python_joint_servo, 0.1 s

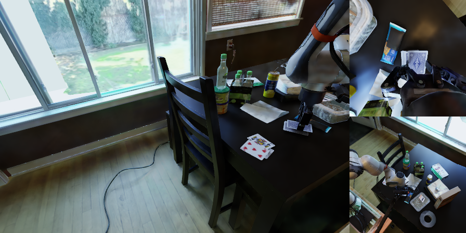R joints -25 23 -11 -135 9 156 -77, 404 -304 37, -2 1 -100, -55 84 2, 60. Camera 103 396 492, 77 -33 -55, -44 -90 -7
arm.servo_j([-0.434, 0.396, -0.188, -2.348, 0.156, 2.726, -1.349])
arm.gripper.move(0.060)

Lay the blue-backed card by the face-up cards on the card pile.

arm.servo_j([-0.452, 0.439, -0.166, -2.312, 0.188, 2.747, -1.364])
arm.gripper.move(0.050)
